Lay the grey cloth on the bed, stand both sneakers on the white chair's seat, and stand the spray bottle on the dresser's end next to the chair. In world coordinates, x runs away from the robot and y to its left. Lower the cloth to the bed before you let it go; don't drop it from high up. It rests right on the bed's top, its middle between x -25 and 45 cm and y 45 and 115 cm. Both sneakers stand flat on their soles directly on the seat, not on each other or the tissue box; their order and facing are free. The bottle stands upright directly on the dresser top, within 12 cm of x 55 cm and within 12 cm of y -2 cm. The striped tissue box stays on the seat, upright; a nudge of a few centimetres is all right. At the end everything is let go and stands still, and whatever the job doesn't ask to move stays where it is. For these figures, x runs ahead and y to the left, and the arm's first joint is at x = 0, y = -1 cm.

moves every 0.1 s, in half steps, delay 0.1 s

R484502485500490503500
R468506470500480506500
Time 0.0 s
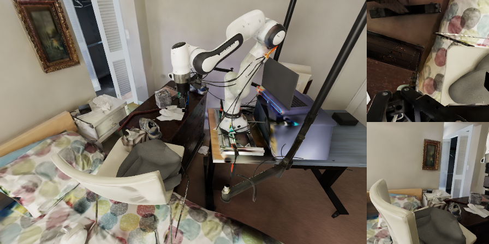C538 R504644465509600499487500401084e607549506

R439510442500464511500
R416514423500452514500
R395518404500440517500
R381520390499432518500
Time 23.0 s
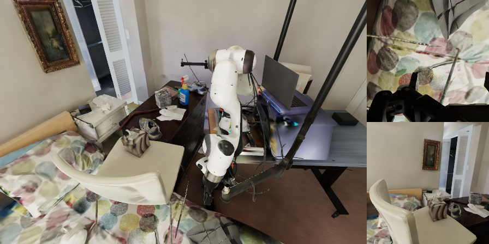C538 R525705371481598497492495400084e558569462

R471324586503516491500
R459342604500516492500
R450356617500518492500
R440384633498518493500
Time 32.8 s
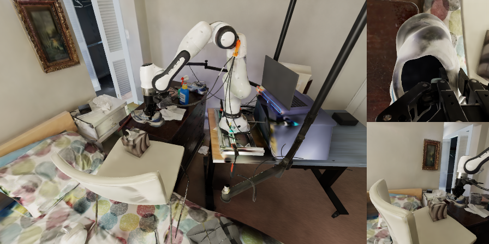C538 R451672485499599488472488405015e556552506

R605354448501420499490
R590372437504420498490
R579386428506420500490
R557404414506420500490
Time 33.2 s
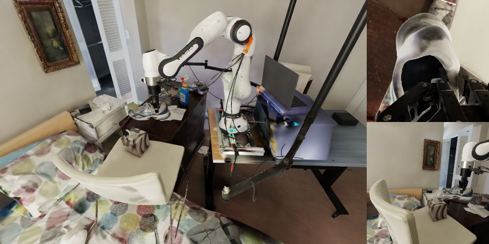C538 R464653473505599487514487402015e569547507

R541414404506420500490
R520432392507420498490
R507444382507422498490
R486462369508422500490
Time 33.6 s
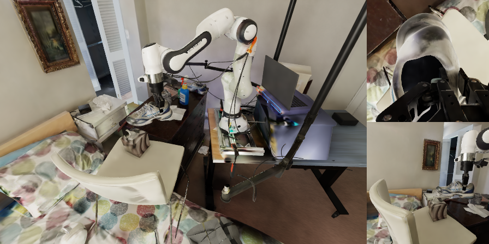C538 R470643455509599490552487416015e571547505

R472478358508422500490
R463492352510420498490
R456500351510420498490
R451520366510426498490
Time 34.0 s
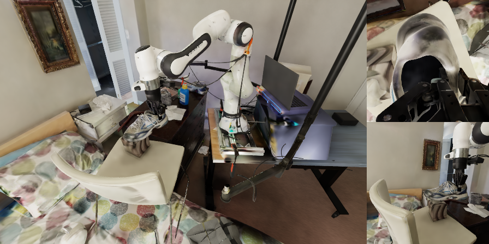C538 R468641432512599496582488445015e561551497

R449536380508432500490
R445570407508454500490
R444596428507474501490
R445618453507488501490
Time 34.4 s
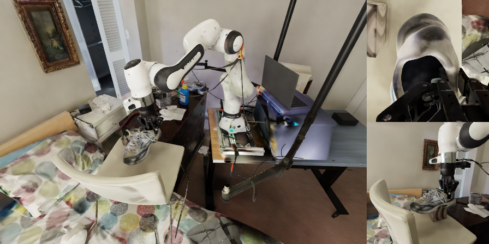C538 R464652415514599501594487469015e547559487

R444630469504496504490
R446634476503498506490
R449634482504500507490
R453618486504500507490
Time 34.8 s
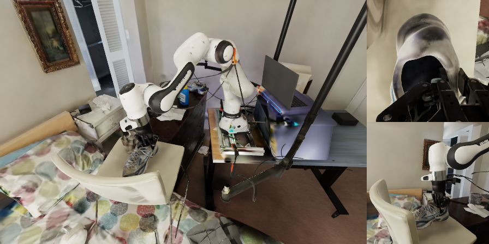C538 R458677410516599502595485471015e536570480

R454604487503500508490
R462576491503500508490
R467554494503500508490
R473536497503500508490
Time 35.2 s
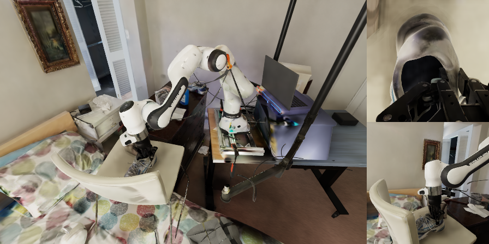C538 R456691409516599502594485471015e531577478

R476528499503500508490
R477526501505500510490
R480528503506498508490
R482516502506500508490
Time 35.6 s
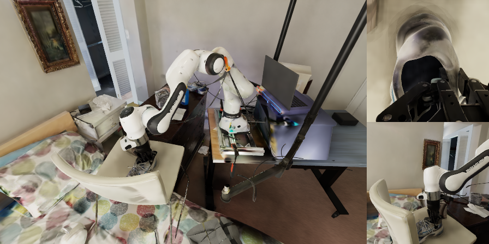C538 R455697409516599502595485471015e528580476

R482506502504500507490
R483502503504500507490
R483502503504500507490
R483502503504500507490
R483502503504500507490
R484502502504500507490
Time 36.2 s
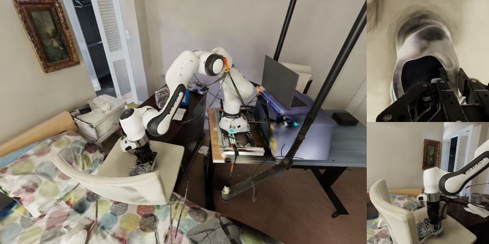C538 R454698409516599502595485471015e528580476

R484502502504500507490
R487502502503502506490
R490502502
R494500497
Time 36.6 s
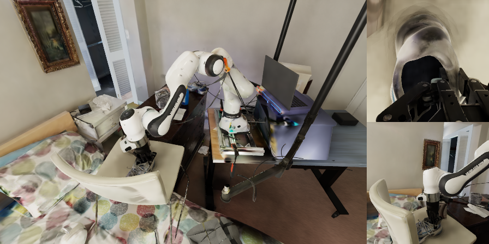C538 R453698409513599504595488472015e528581475

R497500497
hold
hold
hold
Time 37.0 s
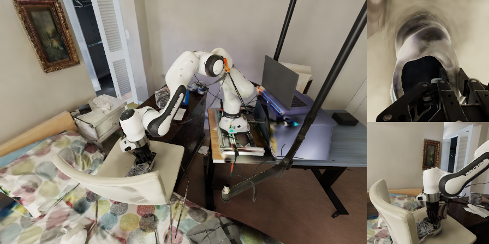C538 R452698409513599504595489471015e528581475

hold
hold
hold
hold
R503498500500498500527
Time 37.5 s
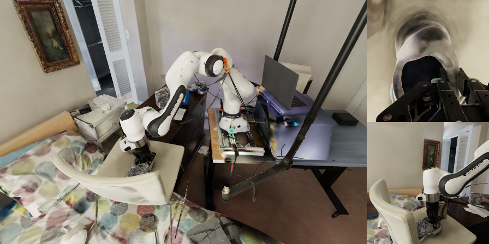C538 R452698409512599504595489471015e528581475

R503498500500498500527
R503498500500498500527
R509500503500500497519
R511502505501500496510
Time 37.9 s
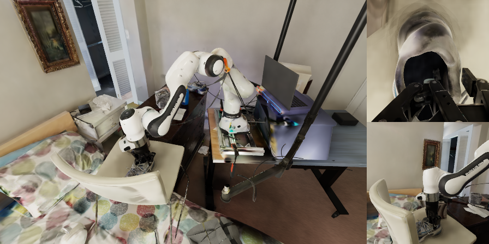C538 R451698408511599503595490471040e528581475

R511502505
R511502505
R511500505
R510498504
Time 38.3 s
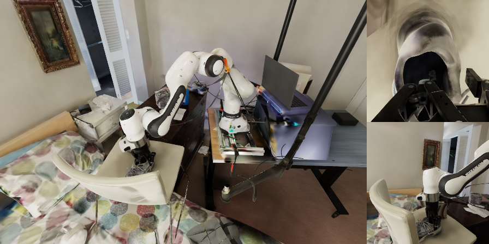C538 R451698409512599503595490471042e528581475

R510498504
R509496503
R504496501
R503496500
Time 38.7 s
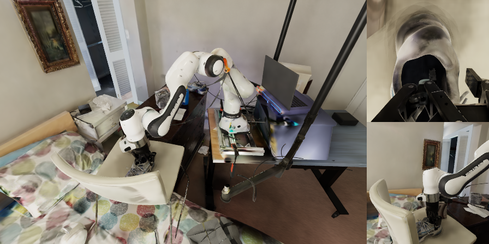C538 R452698409513599504595489471042e528581475

R503496500
R501496499
R501496499
R501496499
R500496500
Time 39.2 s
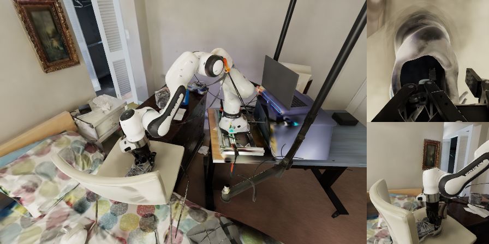C538 R452698409513599504595489470042e528581475

R500496500
hold
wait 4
R497476500
R496454499
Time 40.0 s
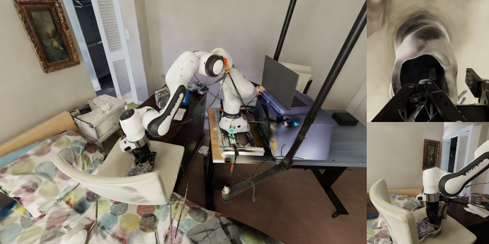C538 R453698409513599504595489470042e529580476

R489416497
R484388496
R486372506499502501500
R488368519499504501500
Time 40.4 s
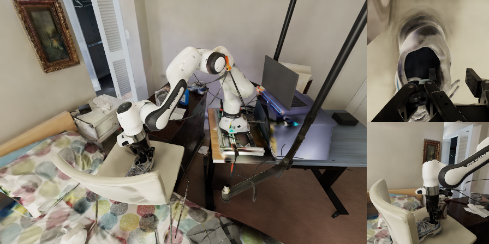C538 R451683409513599504595489470042e531576478

R500384555497526503500
R511400585496548504500
R524418617496566504500
R536430642497576506500
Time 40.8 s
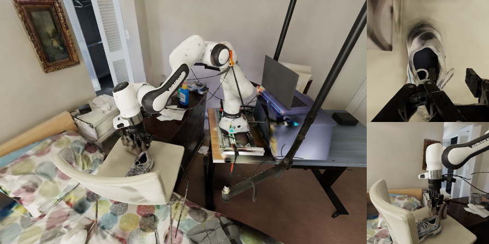C538 R450665417513599499588488455042e538567485

R542436647497580509500
R545438647496580513500
R546444643498580514500
R545448642496582516500
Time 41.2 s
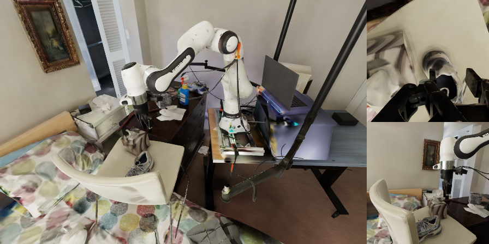C538 R454655439510599494565489425042e551556495

R544454643498582517500
R541458643498582517500
R541462646499582516500
R539466647499580516500
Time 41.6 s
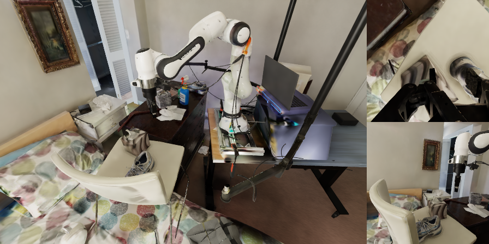C538 R461646464502600492526492404042e569548505

R535472652500580517500
R531476656503580517500
R530482663506580517500
R529486665508580518500
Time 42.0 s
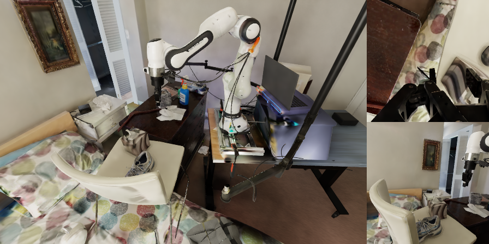C538 R466643484496600493491493401042e582546510

R527490663509580517500
R526492662509578517500
R524494661510578515500
R521494661510578515500
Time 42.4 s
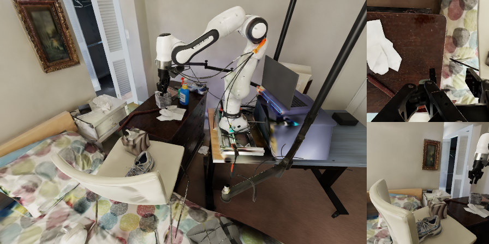C538 R472641512490600501449496414042e594546512

R520494659512578514500
R517494659512578514500
R517494659512578511500
R516494661512578511500
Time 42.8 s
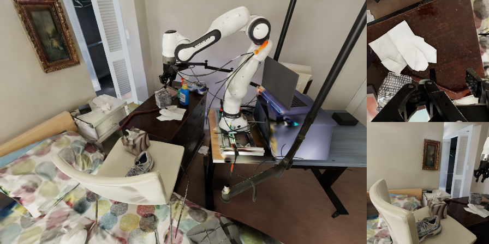C538 R476641533490599509422498437042e598547511

R516494661513578510500
R514492662514578508500
R514494662516578507500
R510494664514578505500
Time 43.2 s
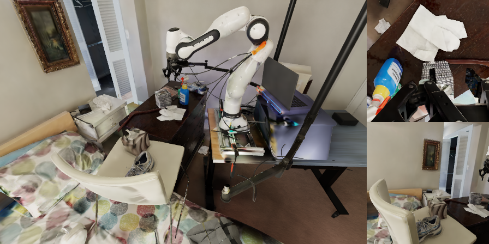C538 R482640557493598517404498472042e597547509

R512500665514578502505
R515502668514578500505
R520506668511578497513
R527510666511578494509
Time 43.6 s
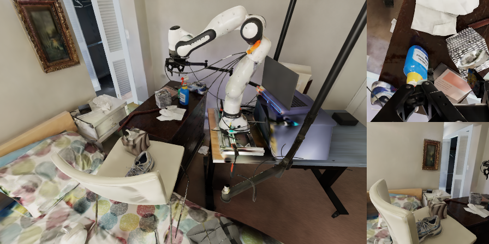C538 R488641579500597523401498511048e591546510

R533512663511576494517
R537514662511576491510
R534514645511568491515
R528512631508560491506
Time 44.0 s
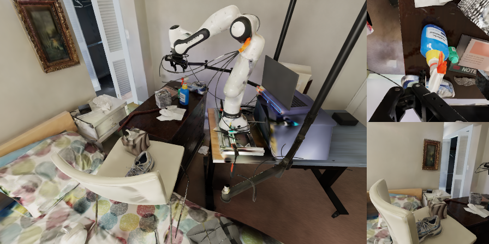C538 R497643601512597523412500547066e582546516

R514508601508546491508
R506504580508536494500
R497500555507522496500
R493498537507512496500
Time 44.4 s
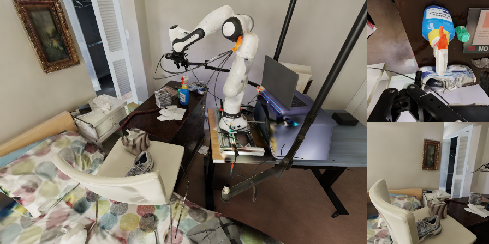C538 R501645612518596521423501564074e576547521

R491496527507506496500
R491496521506504497500
R492496520506504497500
R492496520506504497500
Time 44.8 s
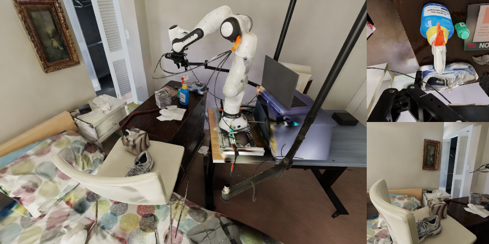C538 R501644613519596521424501565074e574547522

R492498517506502497500
R492500512
R495500506
hold
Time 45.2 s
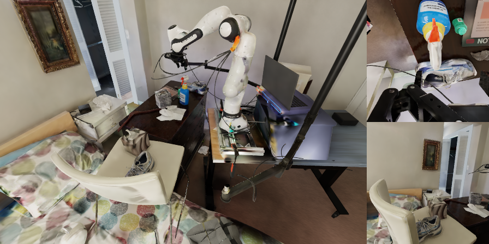C538 R500644615521595523425500566074e573548523

hold
hold
hold
hold
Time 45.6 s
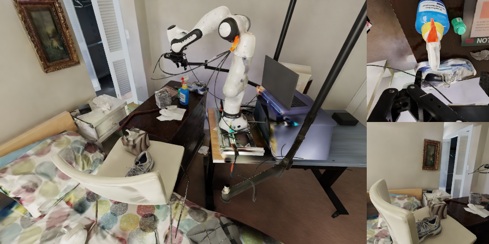C538 R499644615521595524425500566074e572548523

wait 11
R503502497
R503504497
R508522494
R513540493
R517564491500496500500
